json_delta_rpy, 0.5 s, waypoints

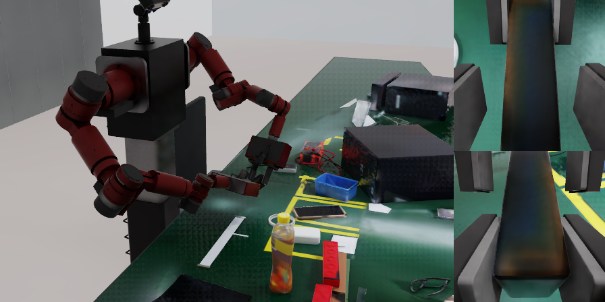R 426 -67 93, 27 87 -40, 95 -30 0, 24. L 440 -21 108, -17 -55 -82, -96 29 0, 48. Camera 943 -1741 866, -32 88 -34, 94 34 0

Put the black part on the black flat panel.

{"right": {"position": {"x": 0.5, "y": -43.1, "z": -1.9}, "rotation": {"roll": -0.5, "pitch": 0.5, "yaw": -6.8}, "grip": 0.00}, "left": {"position": {"x": 1.6, "y": 60.7, "z": 37.9}, "rotation": {"roll": -4.0, "pitch": 0.5, "yaw": 2.8}, "grip": 0.73}}
